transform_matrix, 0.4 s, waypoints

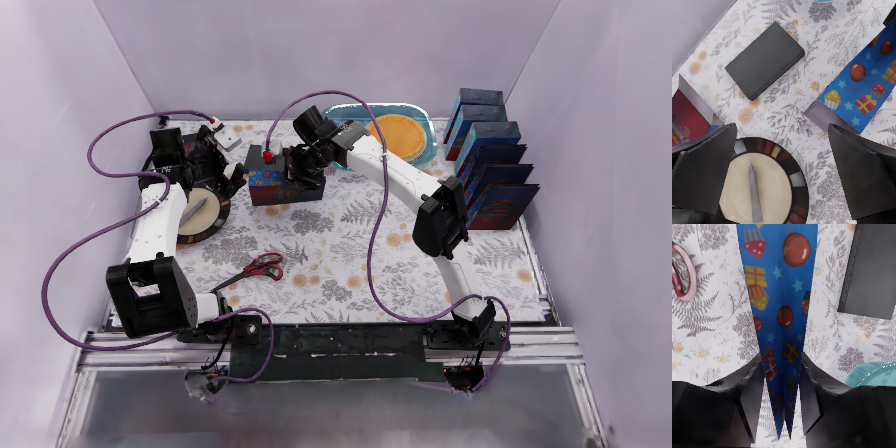R 338 123 167, 10 62 -78, 99 5 16, 29. L 347 286 207, 69 -52 -51, -68 -70 -21, 89. Camera -220 27 942, 49 0 -87, 2 -100 1
right matrix: -0.137 0.985 0.100 0.338 0.784 0.046 0.619 0.123 0.605 0.163 -0.779 0.167; gripper: 0.029
left matrix: 0.246 -0.679 0.692 0.347 -0.489 -0.703 -0.516 0.286 0.836 -0.211 -0.506 0.207; gripper: 0.089

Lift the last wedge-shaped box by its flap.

right matrix: -0.136 0.977 0.163 0.329 0.899 0.053 0.435 0.062 0.416 0.205 -0.886 0.170; gripper: 0.000
left matrix: 0.259 -0.668 0.698 0.345 -0.498 -0.712 -0.496 0.327 0.827 -0.219 -0.517 0.211
